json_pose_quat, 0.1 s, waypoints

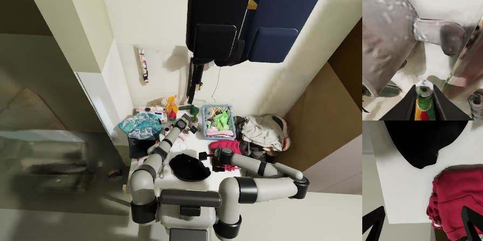R 301 -181 148, -1 0 -100, 100 -2 -1, 89. L 657 9 38, 53 0 -85, -67 61 -42, 18. Camera -140 40 1215, 57 -1 -82, 2 -100 3
{"right": {"position": [0.301, -0.181, 0.148], "rotation": [0.003, -0.713, -0.701, 0.001], "gripper": 0.089}, "left": {"position": [0.657, 0.009, 0.038], "rotation": [0.248, -0.423, 0.864, -0.119], "gripper": 0.018}}

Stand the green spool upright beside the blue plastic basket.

{"left": {"position": [0.659, 0.011, 0.045], "rotation": [0.250, -0.421, 0.864, -0.119], "gripper": 0.012}}
